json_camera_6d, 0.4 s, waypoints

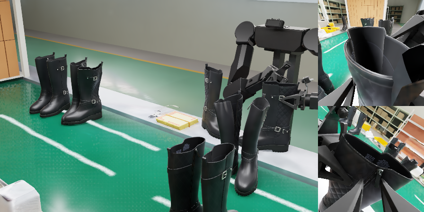R 540 -84 1628, -17 48 -86, -87 -49 -10, 28. L 561 -35 1593, -88 -9 47, 47 -31 82, 53. Base. Camera 769, 0 -94 -34
{"right": {"position": [0.540, -0.084, 1.628], "rotation": [0.466, -0.732, -0.498, -0.869, -0.485, -0.099], "gripper": 0.028}, "left": {"position": [0.561, -0.035, 1.593], "rotation": [-0.073, -0.945, -0.319, 0.472, -0.314, 0.823], "gripper": 0.053}, "base": [0.000, 0.000, 0.000]}

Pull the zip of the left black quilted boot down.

{"right": {"position": [0.539, -0.088, 1.625], "rotation": [0.467, -0.735, -0.492, -0.868, -0.488, -0.096], "gripper": 0.028}, "left": {"position": [0.560, -0.036, 1.595], "rotation": [-0.089, -0.948, -0.306, 0.487, -0.309, 0.817], "gripper": 0.012}, "base": [0.000, 0.000, 0.001]}
